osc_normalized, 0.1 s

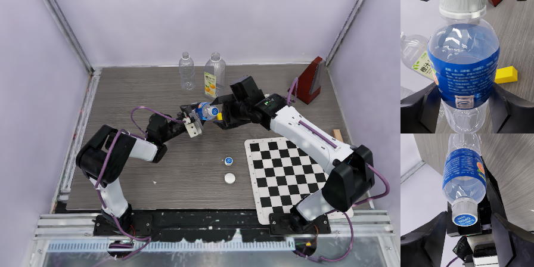R 321 -27 221, 53 39 -76, -76 -18 -62, 55. L 376 24 149, 51 -86 2, -62 -38 -68, 57. Camera -178 5 949, 50 3 -87, 0 -100 -3

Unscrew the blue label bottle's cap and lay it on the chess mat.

[-0.004, -0.001, 0.000, 0.001, 0.003, 0.005, -0.27, 0.000, 0.000, 0.000, 0.000, 0.000, 0.000, 0.63]
